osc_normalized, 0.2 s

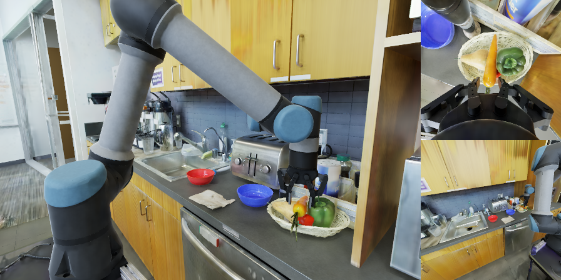R 525 -229 110, -1 1 -100, 41 -91 -1, 47. Camera -55 -538 416, 61 77 -19, 78 -63 -2

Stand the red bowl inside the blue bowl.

[-0.029, 0.012, 0.063, 0.000, 0.000, 0.000, -0.11]
